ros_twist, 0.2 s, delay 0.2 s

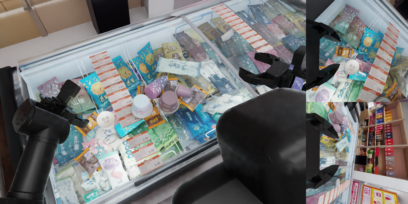R 373 -329 171, 93 26 -26, 27 -96 0, 94. L 547 298 -32, 28 -31 -91, -86 -50 -9, 82. Camera 55 204 757, 46 -23 -86, -45 -89 0

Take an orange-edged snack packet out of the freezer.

right_twist: {linear: {x: 0.000, y: 0.000, z: 0.000}, angular: {x: 0.00, y: 0.00, z: 0.00}}
right_gripper: {position: 0.094}
left_twist: {linear: {x: 0.011, y: 0.003, z: -0.033}, angular: {x: 0.02, y: 0.07, z: -0.11}}
left_gripper: {position: 0.083}
